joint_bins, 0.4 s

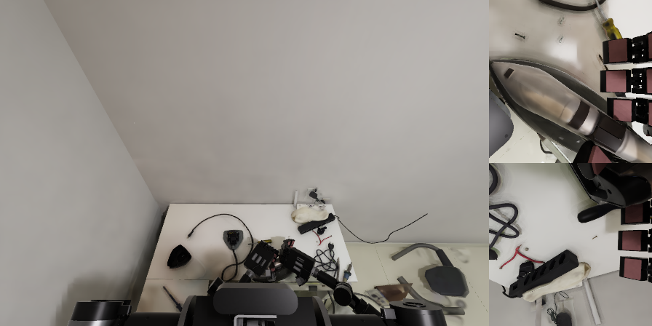R joints 111 -57 -138 -98 -90 -12 78, 415 -248 101, 5 48 -87, 97 18 15, 63, tips -28 90 163, -21 155 181, -26 179 158, -24 197 129. L joints 78 114 102 48 45 26 154, 379 -118 108, -7 -96 -29, -94 -4 34, 42, tips -22 -98 159, -28 -146 161, -38 -161 132, -37 -178 105. Camera -51 12 1410, 68 2 -73, 1 -100 -2

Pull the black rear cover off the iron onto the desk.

129 127 128 130 128 127 128 98 128 128 127 123 120 121 119 111 114 120 111 115 128 128 128 128 128 128 128 85 129 128 129 128 129 127 128 128 128 128 128 128
